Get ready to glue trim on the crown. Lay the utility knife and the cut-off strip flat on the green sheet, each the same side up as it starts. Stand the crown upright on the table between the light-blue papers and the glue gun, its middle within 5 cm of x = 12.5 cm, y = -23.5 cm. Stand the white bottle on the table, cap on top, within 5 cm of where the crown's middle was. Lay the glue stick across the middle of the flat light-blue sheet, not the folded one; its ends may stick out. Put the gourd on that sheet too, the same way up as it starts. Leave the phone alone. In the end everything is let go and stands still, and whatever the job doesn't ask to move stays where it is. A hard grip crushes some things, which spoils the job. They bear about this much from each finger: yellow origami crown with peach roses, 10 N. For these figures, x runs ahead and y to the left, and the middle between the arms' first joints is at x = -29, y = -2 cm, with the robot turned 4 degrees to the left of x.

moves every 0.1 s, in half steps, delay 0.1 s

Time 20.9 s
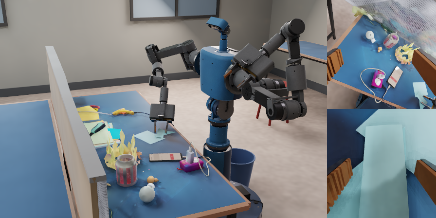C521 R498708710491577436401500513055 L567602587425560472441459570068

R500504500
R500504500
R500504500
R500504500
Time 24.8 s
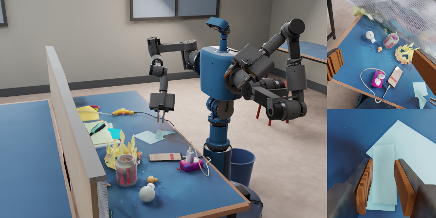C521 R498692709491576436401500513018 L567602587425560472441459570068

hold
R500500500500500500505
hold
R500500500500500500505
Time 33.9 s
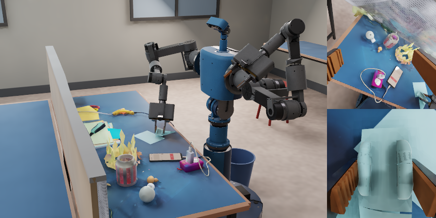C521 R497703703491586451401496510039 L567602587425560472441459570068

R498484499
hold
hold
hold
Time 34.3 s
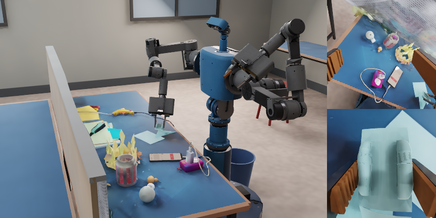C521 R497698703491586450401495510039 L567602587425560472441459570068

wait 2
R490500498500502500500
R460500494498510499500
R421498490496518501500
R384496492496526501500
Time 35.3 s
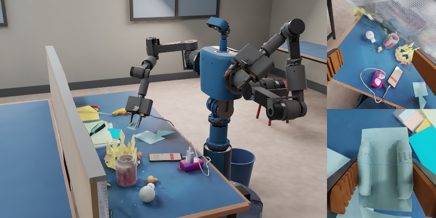C521 R456696703474583450408496540039 L567602587425560472441459570068

R302470560488544509500
R309466575488542509500
R325464587488538509500
R350466590490534509500
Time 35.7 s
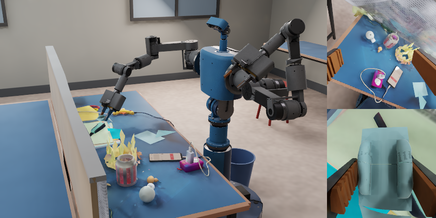C521 R414689716454576455426495567039 L567602587425560472441459570068

R380470584492530510500
R414474567495522507500
R451484540497512503500
R483494513
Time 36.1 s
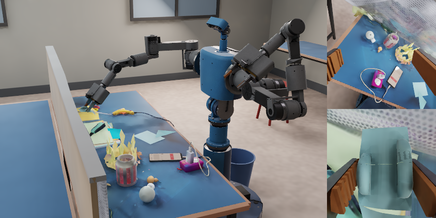C521 R390683733441571462441495581039 L567602587425560472441459570068

R497500503
hold
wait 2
R497510497
R489540490
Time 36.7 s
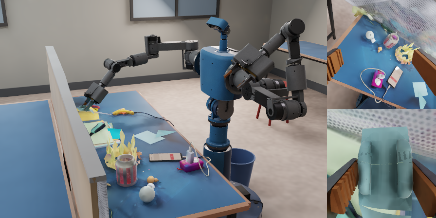C521 R389683734440571462442496582039 L567602587425560472441459570068

R483572483
R482588485
R488582487
R495554492
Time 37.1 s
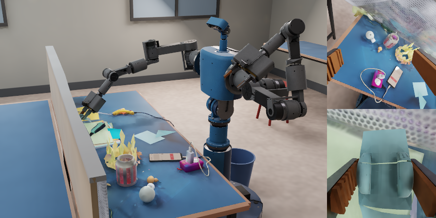C521 R385697732440570462442495582039 L567602587425560472441459570068

R498522499
R501504498
hold
hold
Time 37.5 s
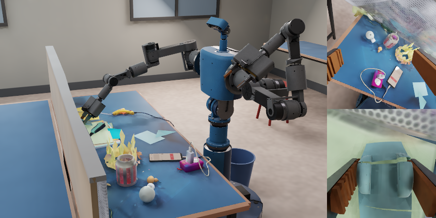C521 R384703731441571462442496582039 L567602587425560472441459570068

hold
R500500500500500500514
R500500500500500500512
hold
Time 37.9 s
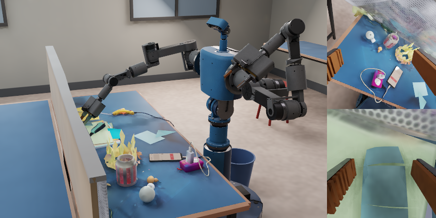C521 R384703731441571462442496582050 L567602587425560472441459570068

hold
hold
hold
R500452500
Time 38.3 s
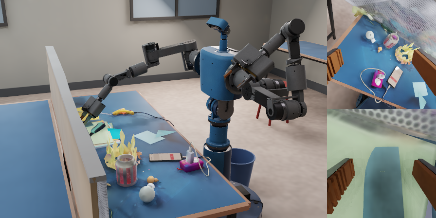C521 R384703731441571462442496582051 L567602587425560472441459570068

R500402500
R497434501
R497484503
hold
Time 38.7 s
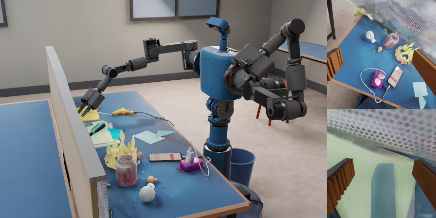C521 R384690730440570461442496582051 L567602587425560472441459570068

hold
R502502507501502498500
R509506527500508494500
R518508549500514487500
R525510571501520481500
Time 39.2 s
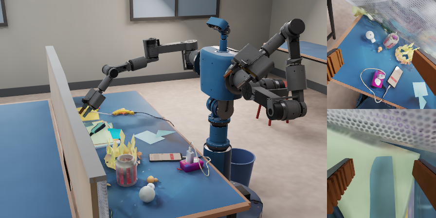C521 R386691734442573464446499584051 L567602587425560472441459570068

R530512594502528477500
R538510612504532478500
R543504622505536481500
R543500626506540483500
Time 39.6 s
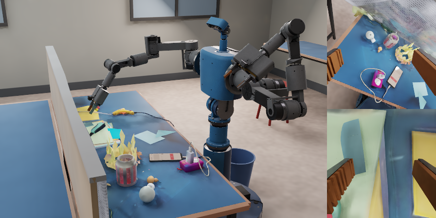C521 R394694754448583477466505594051 L567602587425560472441459570068

R545496623507540488500
R544494614507538492500
R538492599507532494500
R530492575506524496500
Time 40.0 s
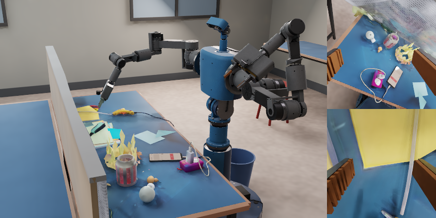C521 R404693779452588496495502600051 L567602587425560472441459570068

R518494545503516499500
R506498517
hold
hold
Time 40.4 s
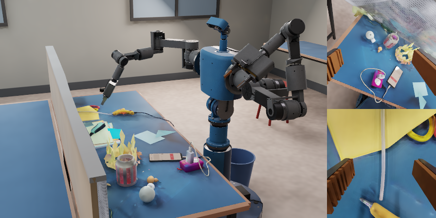C521 R407692787453588502505500600051 L567602587425560472441459570068

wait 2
R492536499
R483602500
R489616502
R498560499
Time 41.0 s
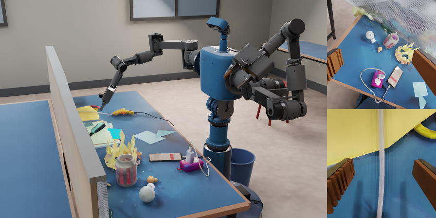C521 R405705788453588502505500600051 L567602587425560472441459570068

R503514499
R500500500
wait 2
R500500500500498500495
R500500500500498500495
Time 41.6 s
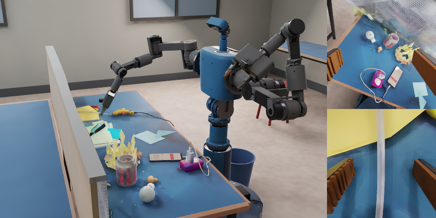C521 R405710788453588502505500600050 L567602587425560472441459570068

R500500500500500500491
R500500500500500500491
R500500500500500500491
R500500500500500500491
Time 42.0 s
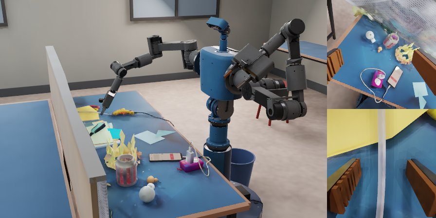C521 R405710788453588502505500600037 L567602587425560472441459570068

R500500500500500500491
R500500500500500500491
R500500500500500500491
R500500500500500500491
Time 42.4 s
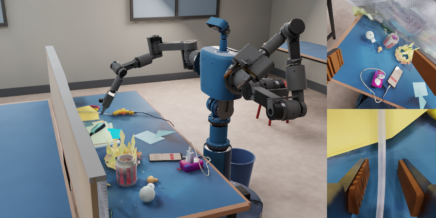C521 R405710788453588502505500600023 L567602587425560472441459570068

R500500500500500500491
R500500500500500500491
R500500500500500500493
R500500500500500500495
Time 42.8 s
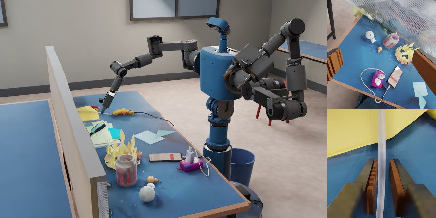C521 R405710788453588502505500600008 L567602587425560472441459570068

R500500500500500500495
R500500500500500500495
R500500500500500500495
R500500500500500500495
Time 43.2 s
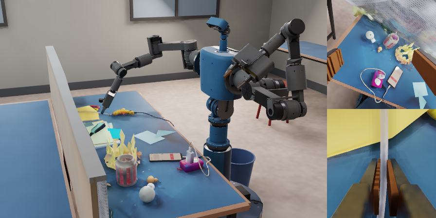C521 R405710788453588502505500600005 L567602587425560472441459570068

R506452502500500500505
R509404503
R503436503
R500484500
hold
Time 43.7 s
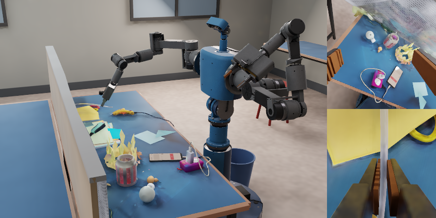C521 R406697788453588502505500600005 L567602587425560472441459570068

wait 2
R507502488499494497500
R529502449496482492500
R561500403491466488500
R592496363487450483500
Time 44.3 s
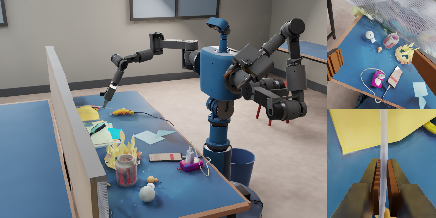C521 R411698781457590496495502600005 L567602587425560472441459570068

R621490344482440479500
R648480335480434480500
R668468342477428481500
R680456357477426481500
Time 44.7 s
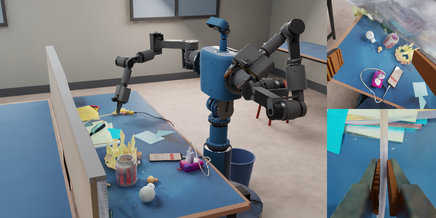C521 R439695747480592468450519585005 L567602587425560472441459570068

R680450380476432483500
R670448407476440483500
R645450434480450486500
R609460457484462490500
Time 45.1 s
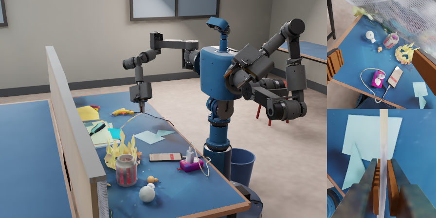C521 R477684723512585450420539546005 L567602587425560472441459570068

R563476478491478495500
R524492492496492499500
R503498497
hold
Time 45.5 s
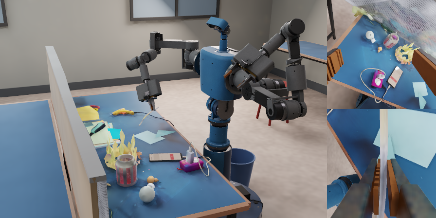C521 R489679719523582447416544531005 L567602587425560472441459570068

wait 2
R497534497
R494612493
R501668498
R511640504
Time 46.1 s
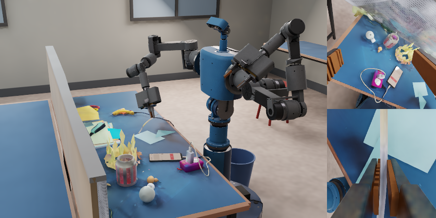C521 R488695718522582447415543531005 L567602587425560472441459570068

R509562503
R506512502
hold
hold
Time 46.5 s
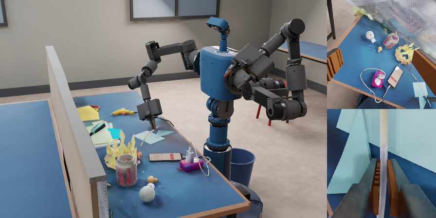C521 R489708718523582447416544531005 L567602587425560472441459570068

hold
R498500499500500500514
R498500499500500500514
R500500500500500500505
hold
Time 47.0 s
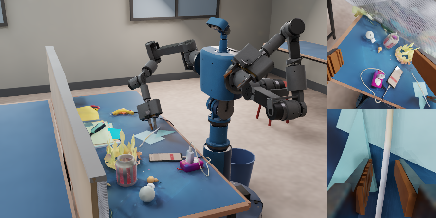C521 R489708718523582447416544531019 L567602587425560472441459570068

hold
hold
R500452500
R500402500
R500436500
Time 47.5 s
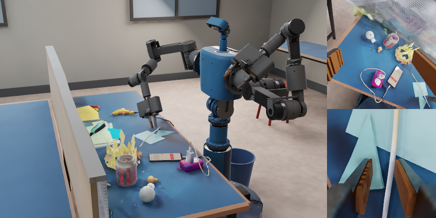C521 R489701718523582447416544531019 L567602587425560472441459570068

R498486499
hold
hold
R488498509
R460496532502502507500
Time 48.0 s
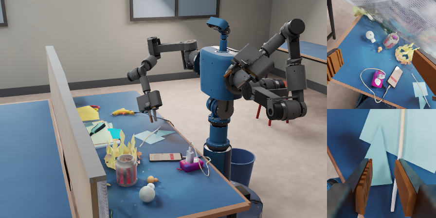C521 R489695718523581447415544531019 L567602587425560472441459570068

R425490564505506515500
R394482598506510519500
R379472626507510522500
R377462651508512524500
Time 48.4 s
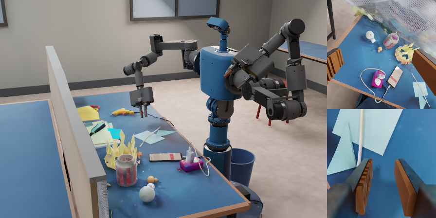C521 R472693734511585449412533535019 L567602587425560472441459570068

R383454670510514525500
R400448681509516522500
R421446686508516520500
R447448681506514517500
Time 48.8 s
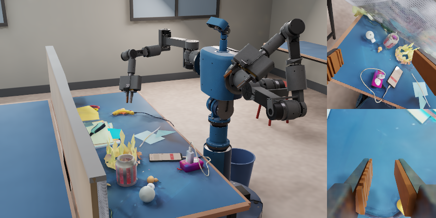C521 R448683771491589455412514545019 L567602587425560472441459570068

R469454666505514517500
R484460648503514514500
R497470618503512510500
R503480584500508506500
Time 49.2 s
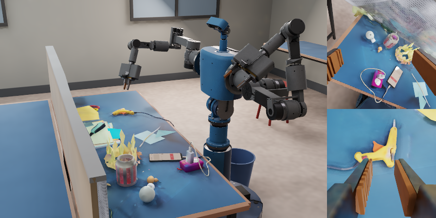C521 R442673805477589460415502553019 L567602587425560472441459570068

R503490550
R501496520
hold
hold
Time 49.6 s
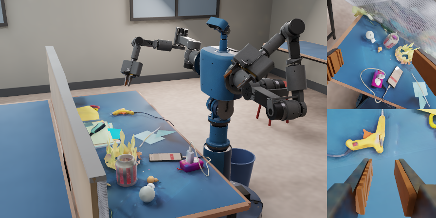C521 R443671814474588460416500555019 L567602587425560472441459570068

hold
hold
L500500500500500500460
L500500500500500500460
L500500500500500500481
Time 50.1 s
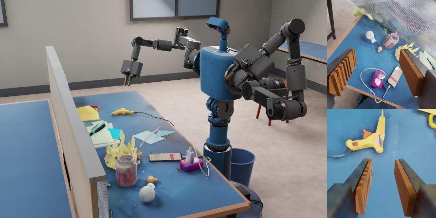C521 R443671814474588460416500555019 L567602587425560472441459570037

L500500500500500500492
hold
hold
hold
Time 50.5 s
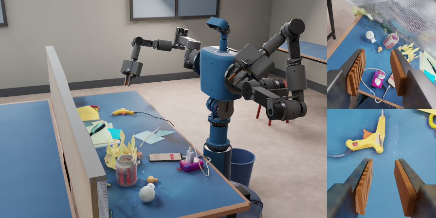C521 R443671814474588460416500555019 L567602587425560472441459570024

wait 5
L494498498
L476490496496498499500
L452480491492496499500
L428476487488496498500
L403474486482498496500
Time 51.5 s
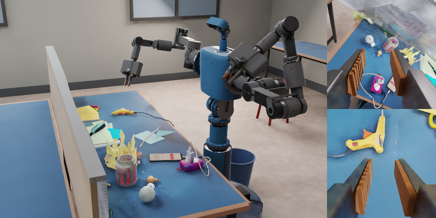C521 R443671814474588460416500555019 L560599585426559468440462570024

L380478490478502496500
L358490499474506497500
L338504513472512496500
L324524532470520493500
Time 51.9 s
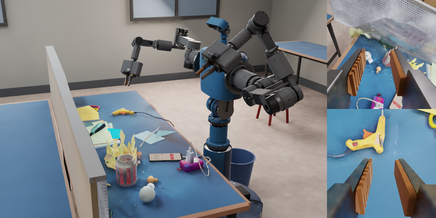C521 R443671814474588460416500555019 L531595584426554460441476577024

L319546553470528493500
L322572580472534494500
L332592605474538495500
L350610626481544495500
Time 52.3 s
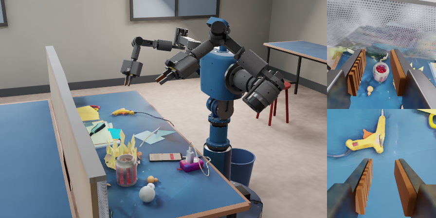C521 R443671814474588460416500555019 L493606598420549466459496591024

L376618640486546497500
L406620647491544497500
L434608640495538496500
L457590623499532497500
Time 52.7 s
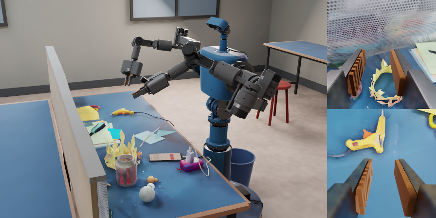C521 R443671814474588460416500555019 L468631627413549489491506599024

L476566594498526499500
L490540556500516500500
L497514520
L499502504
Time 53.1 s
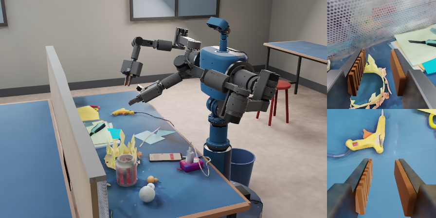C521 R443671814474588460416500555019 L463643645413550503507507600024

hold
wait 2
L492514499
L470552495500498500500
L451598493500496500500
